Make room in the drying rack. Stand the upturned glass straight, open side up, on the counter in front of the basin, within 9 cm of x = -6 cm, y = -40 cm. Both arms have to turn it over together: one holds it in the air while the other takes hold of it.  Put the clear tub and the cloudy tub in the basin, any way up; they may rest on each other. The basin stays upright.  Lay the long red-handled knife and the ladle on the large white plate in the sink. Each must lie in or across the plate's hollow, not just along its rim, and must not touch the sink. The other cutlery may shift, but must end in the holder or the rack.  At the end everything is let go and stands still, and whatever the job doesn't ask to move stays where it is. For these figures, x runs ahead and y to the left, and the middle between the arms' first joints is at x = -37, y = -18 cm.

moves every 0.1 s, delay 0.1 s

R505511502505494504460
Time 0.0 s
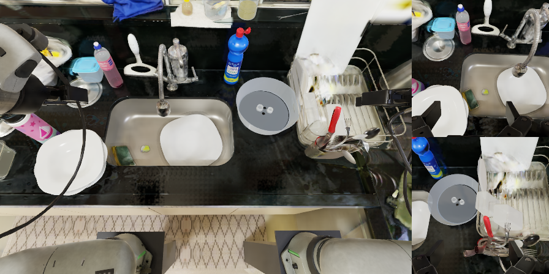C565 R603604324498588548600501503088e593561173 L423606323502588548600496504088e444558174

R509522504511488507460
R513535505517483512460
R513538505519481513470
R516538506520480513480
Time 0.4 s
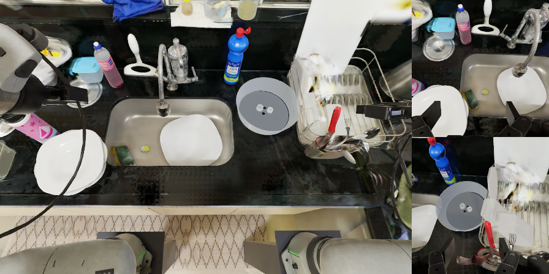C565 R608616325475574562596512525054e602568169 L423606323502588548600496504088e444558174

R517537506519479513491
R516536506519479513500
R518538507519479513500
R517534507517483511500e561529515
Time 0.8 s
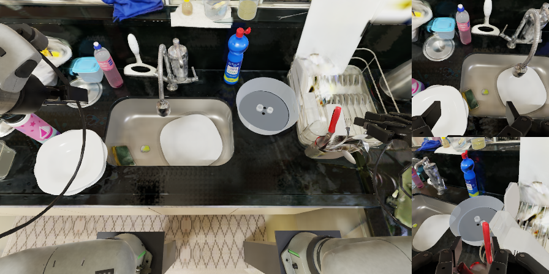C565 R614629327446550567582517554045e621577170 L423606323502588548600496504088e444558174

R514530505514485509500e551531515
R508514503507492505500
R503502500
R499499498
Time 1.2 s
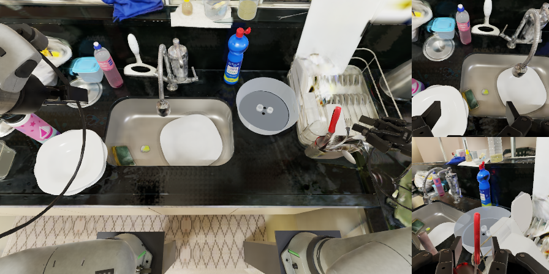C565 R617637329433536565573516567045e636585174 L423606323502588548600496504088e444558174

R499501497
hold
hold
hold
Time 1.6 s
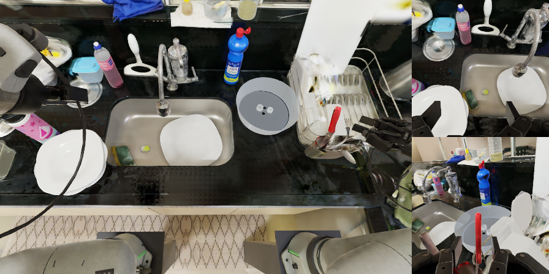C565 R617637329433537565573516566045e636585174 L423606323502588548600496504088e444558174

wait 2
R495506504
R489512509
R484518514
R483519516501500499500
R486515514
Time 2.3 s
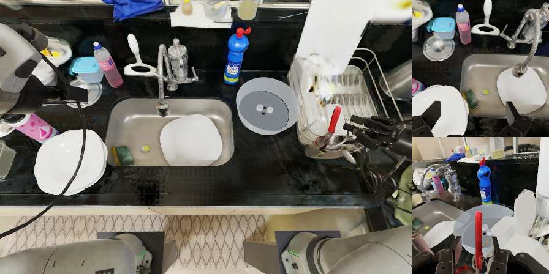C565 R612643333433537564573515567045e641584178 L423606323502588548600496504088e444558174

R488511512
R490508510
R490507510
R494504506
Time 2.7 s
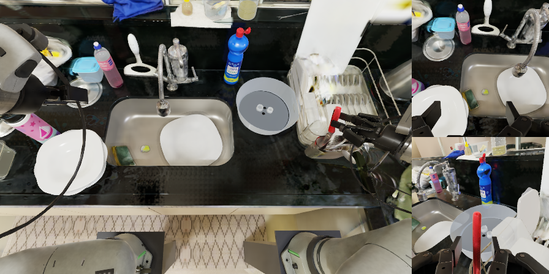C565 R607646337433537564573515567045e647585184 L423606323502588548600496504088e444558174

R499502502
R502500499
R501500498
hold
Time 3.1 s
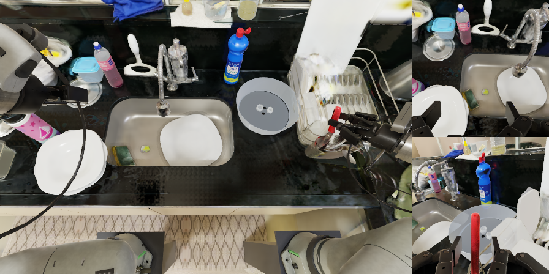C565 R607646338433537565573515567045e649585185 L423606323502588548600496504088e444558174

R500500499500500500460
R500499500500500500460
R500499500500500500460
R500500500500500500468
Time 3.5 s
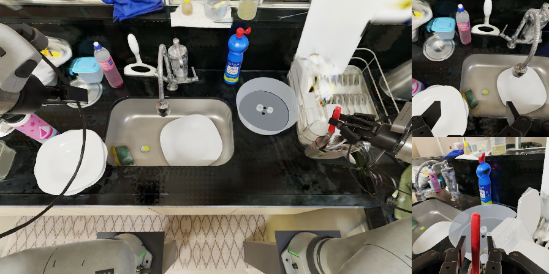C565 R607646338433537565573515567021e649585185 L423606323502588548600496504088e444558174

R500500500500500500478
R500500500500501500488
R500500500500501500488
R500500500500500500488
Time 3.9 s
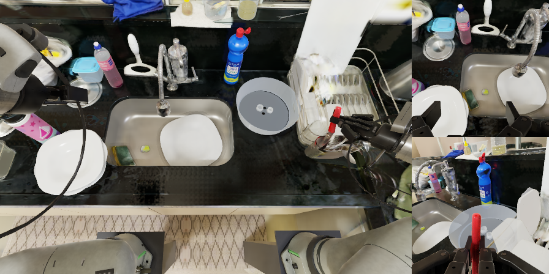C565 R607646338434537565573515566012e648585185 L423606323502588548600496504088e444558174

hold
hold
hold
hold
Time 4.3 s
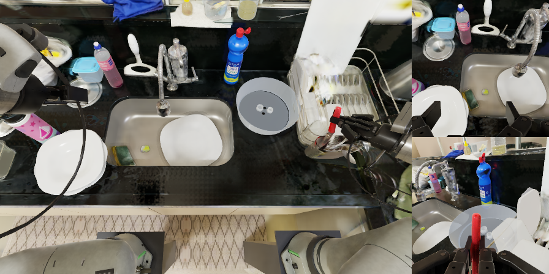C565 R606646338433537565573515567012e648584185 L423606323502588548600496504088e444558174

R499489504
R498477507
R496459513
R495451515
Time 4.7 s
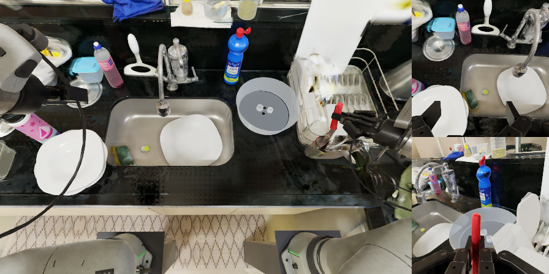C565 R606638341434538565573514567011e648583186 L423606323502588548600496504088e444558174

R493448516
R493449516
R483456517496504501490
R472463519492508501490
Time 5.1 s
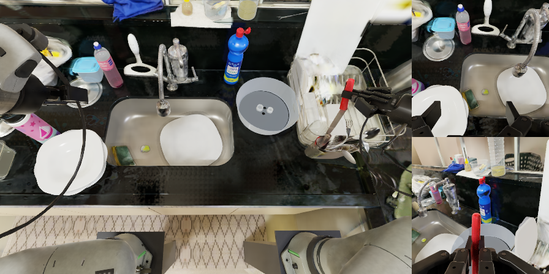C565 R602618347434538565574517565011e647576190 L423606323502588548600496504088e444558174

R453489518486514498490
R442508517481518498490
R438520515480520498490
R440517516481520498490
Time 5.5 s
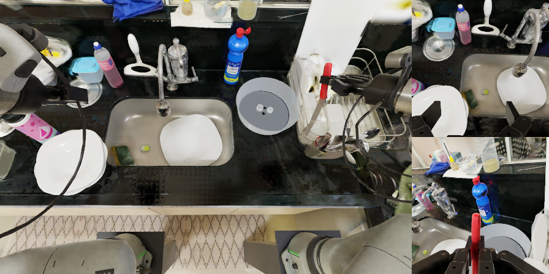C565 R580619354450555567587529541011e636555204 L423606323502588548600496504088e444558174

R442515517481519498490
R441516516480519498490
R442516516480520499490
R442517514480520499490
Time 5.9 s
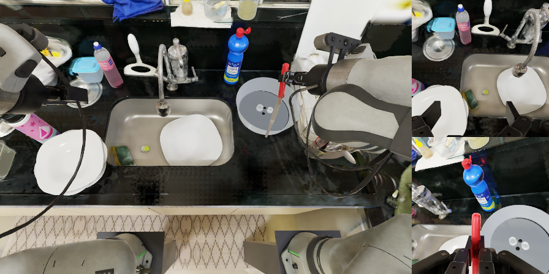C565 R555627360468574559594534507011e609536224 L423606323502588548600496504088e444558174

R441517515479520498490
R440517515479520498490e448497539
R462511512486513498490
R461513512487513498490
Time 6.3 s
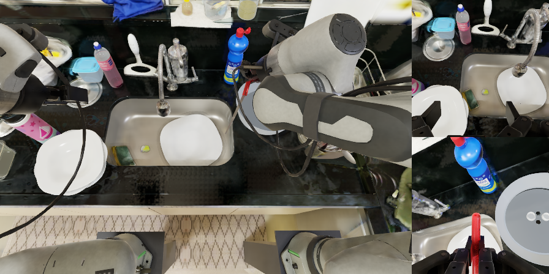C565 R532633365481588544593531478011e587532239 L423606323502588548600496504088e444558174

R455518512484518498490
R441529514481519498490
R447535518481518498490
R467547513484515498490
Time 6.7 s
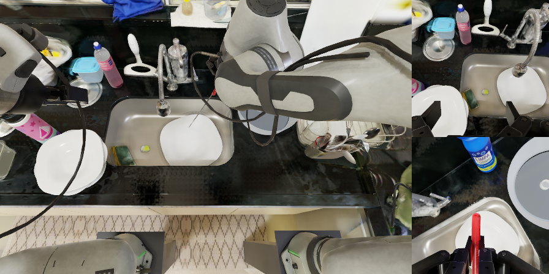C565 R512645368491597523583520448011e579537260 L423606323502588548600496504088e444558174

R470551509487513498490
R480556504490511499490
R490558505492509499490
R495560504493507499490
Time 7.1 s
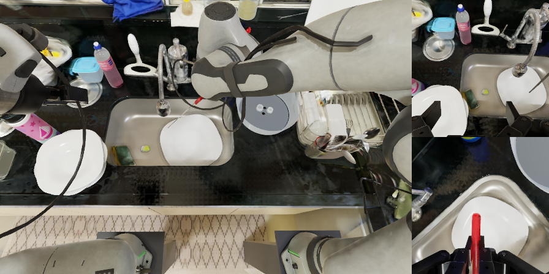C565 R503669370495600507574508433011e573549282 L423606323502588548600496504088e444558174

R495560503494507499490
R494559503496505499490
R495556505498504500490
R497555504
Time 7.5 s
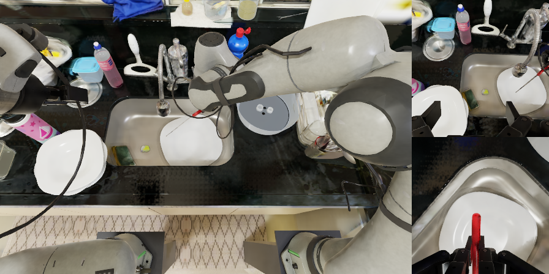C565 R500695369496600499569502427011e567562294 L423606323502588548600496504088e444558174

R498555504
R498553503
R497551503
R498540504
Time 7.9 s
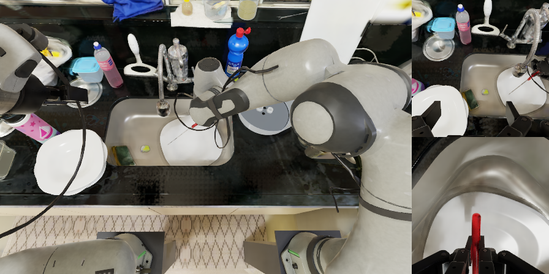C565 R499718369496600499568502427011e562575302 L423606323502588548600496504088e444558174

R499531505
R499521504
R500518503
R500510503
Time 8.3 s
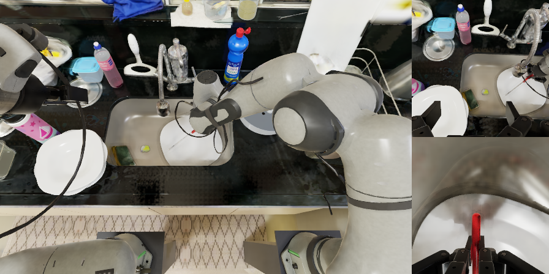C565 R499730369496600499568502427011e559583305 L423606323502588548600496504088e444558174

R501502504
R501499503
R501499502
R501499502
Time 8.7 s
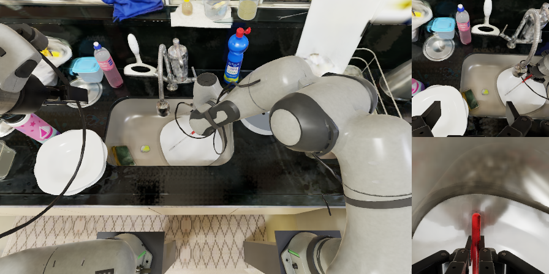C565 R499730370496600500568503427011e559585305 L423606323502588548600496504088e444558174

hold
hold
hold
hold
R500499500499500499519
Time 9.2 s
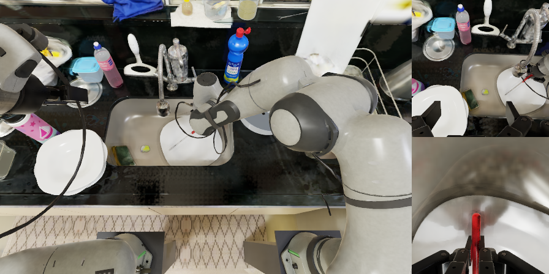C565 R499730370496600500568503427011e559585305 L423606323502588548600496504088e444558174

R500499500499500499519
R499499500500500500518
R499501499500500501510
R501489499
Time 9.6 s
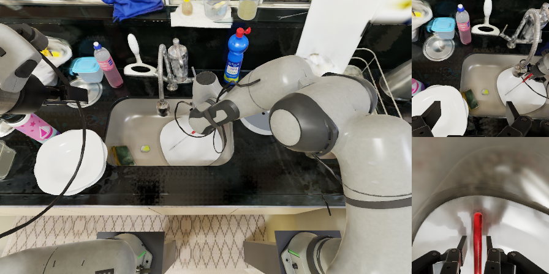C565 R499730370496600499568502427030e559583305 L423606323502588548600496504088e444558174

R502475501
R503453500
R503443497
R503437497
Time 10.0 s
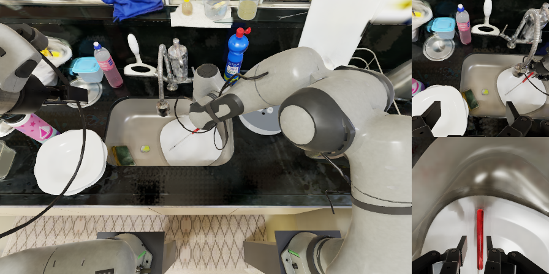C565 R499714371496600500568503427030e562575301 L423606323502588548600496504088e444558174

R504437497
R507438496498499499500
R511438495497498499500
R521439491494496497500
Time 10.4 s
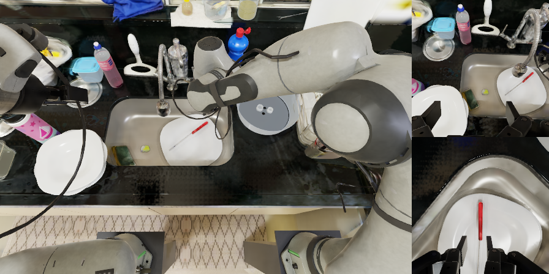C565 R502688370498600499569501427030e568559292 L423606323502588548600496504088e444558174

R530441489492494496500
R540444485489492494500
R543446484488491494500
R546449483487491493500
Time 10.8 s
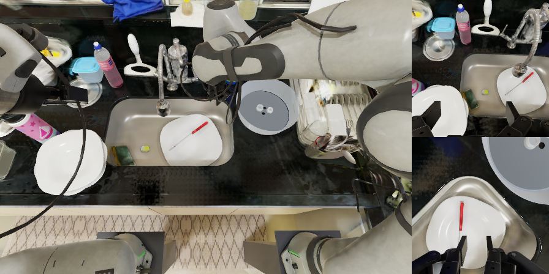C565 R518664365507599485575485436030e574549283 L423606323502588548600496504088e444558174

R545449484487491493500
R549452483487491493500
R553455483487490492500
R559464483486490492500
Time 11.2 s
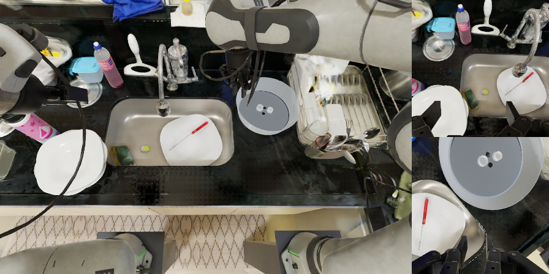C565 R539644359521593470580466451030e578545279 L423606323502588548600496504088e444558174

R560470482486490492500
R564479483486489492500
R567484482486489492500
R567491481486489492500
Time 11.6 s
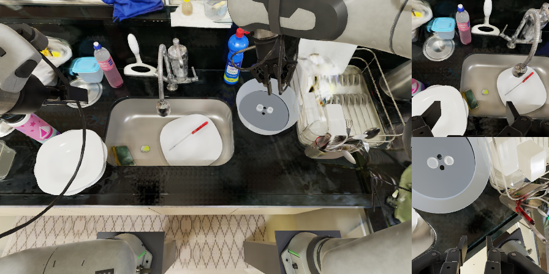C565 R566634351537582456581448472030e582543277 L423606323502588548600496504088e444558174

R567496481487490492500
R568498481487490492500
R568498481487489492500
R566500482487490493500
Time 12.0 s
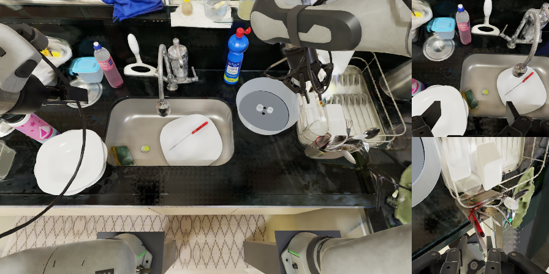C565 R595633344553566448576435495030e585542275 L423606323502588548600496504088e444558174

R562502481488490493500
R549508479492493495500
R536515477496496497500
R525521474
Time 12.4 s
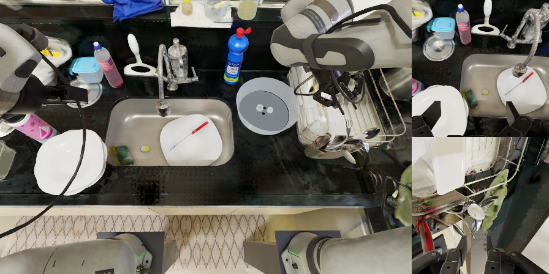C565 R616637335563555445570430511030e588540272 L423606323502588548600496504088e444558174

R522525474
R516523478
R512517483
R505506492
